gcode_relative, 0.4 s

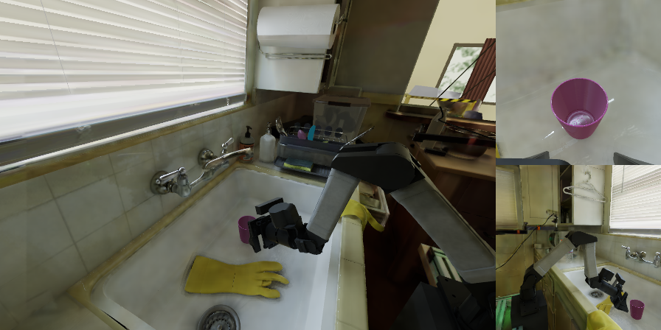R 487 -115 63, 75 -45 -48, -51 -86 1, 74. Camera 324 385 600, 37 -82 -43, -90 -43 5

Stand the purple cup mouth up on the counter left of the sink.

G91 G1 X23.1 Y-12.2 Z-15.3
